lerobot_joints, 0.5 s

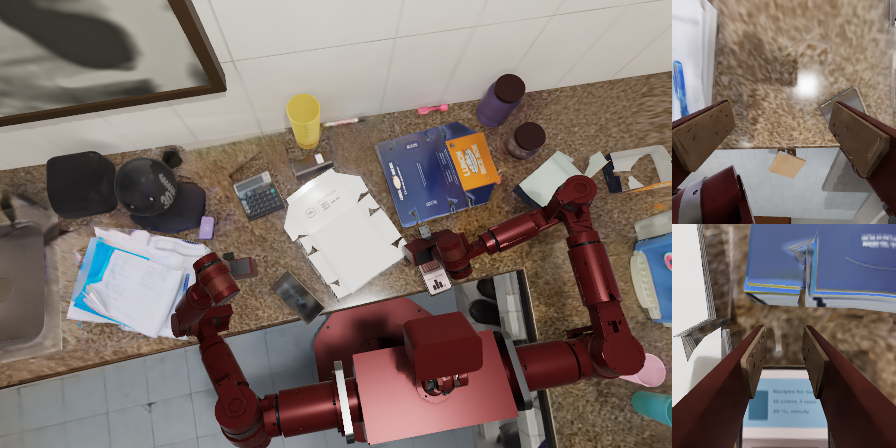R joints 5 86 -13 -106 49 82 98, 376 -132 32, 49 10 -86, 19 -98 0, 26. L joints 19 66 -60 -113 -73 140 -65, 338 417 134, 1 -1 -100, 0 -100 1, 74. Camera 164 163 1345, 22 -4 -98, -17 -99 0
{"right_j1.pos": 4.8, "right_j2.pos": 86.3, "right_j3.pos": -12.5, "right_j4.pos": -106.0, "right_j5.pos": 49.5, "right_j6.pos": 82.4, "right_j7.pos": 97.6, "right_grip.pos": 35, "left_j1.pos": 18.8, "left_j2.pos": 65.7, "left_j3.pos": -59.9, "left_j4.pos": -112.7, "left_j5.pos": -73.3, "left_j6.pos": 139.8, "left_j7.pos": -65.1, "left_grip.pos": 100}

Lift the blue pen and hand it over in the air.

{"right_j1.pos": 4.8, "right_j2.pos": 86.5, "right_j3.pos": -13.5, "right_j4.pos": -105.6, "right_j5.pos": 49.2, "right_j6.pos": 81.5, "right_j7.pos": 97.8, "right_grip.pos": 35, "left_j1.pos": 18.8, "left_j2.pos": 65.7, "left_j3.pos": -59.9, "left_j4.pos": -112.7, "left_j5.pos": -73.3, "left_j6.pos": 139.8, "left_j7.pos": -65.1, "left_grip.pos": 100}
